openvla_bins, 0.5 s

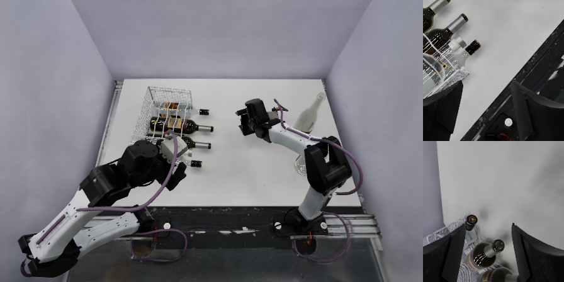R 131 -97 1035, -8 -30 95, 29 90 31, 59. L -109 83 741, 60 -18 78, 66 66 -36, 66. Camera 961, 0 -49 -87

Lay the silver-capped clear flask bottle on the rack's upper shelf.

151 138 103 120 146 118 183 128 128 128 128 128 128 200
